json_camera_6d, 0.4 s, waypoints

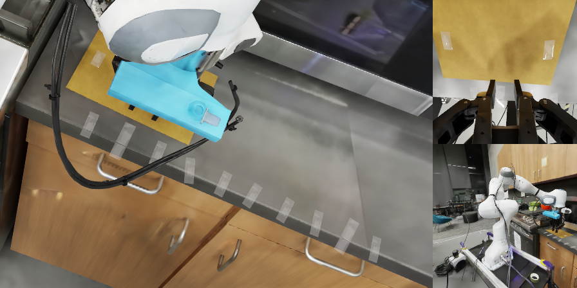R -94 -54 944, -36 40 84, 89 41 18, 30. Camera 1008, 30 -41 -86
{"arm": {"position": [-0.094, -0.054, 0.944], "rotation": [0.274, -0.820, 0.503, 0.893, 0.411, 0.183], "gripper": 0.030}}

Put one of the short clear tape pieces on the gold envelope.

{"arm": {"position": [-0.156, -0.036, 0.917], "rotation": [0.264, -0.830, 0.491, 0.919, 0.371, 0.133], "gripper": 0.031}}
